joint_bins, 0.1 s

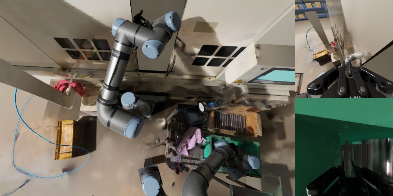R joints -78 -114 -99 -72 102 -53, 529 -273 66, -31 16 -94, 83 -43 -35, 26. L joints -42 -65 -79 -129 133 -96, 112 504 591, -54 42 -73, 61 79 0, 17. Camera 57 -24 1258, 8 27 -96, 96 -28 0

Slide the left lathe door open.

128 128 127 129 128 128 74 128 128 128 128 128 128 26
